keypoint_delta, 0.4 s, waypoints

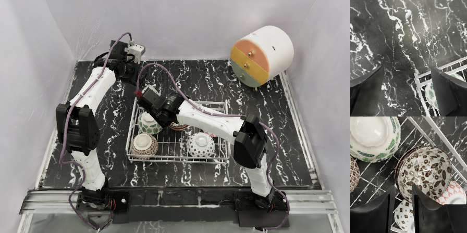R -42 805 486, -12 81 57, 74 -32 60, 26. L -180 784 668, 29 76 59, 90 -1 -43, 72. Camera 960, -1 85 52, 100 2 0

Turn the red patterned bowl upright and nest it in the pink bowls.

R593448464394443488411478505 L588497461517498470545497499
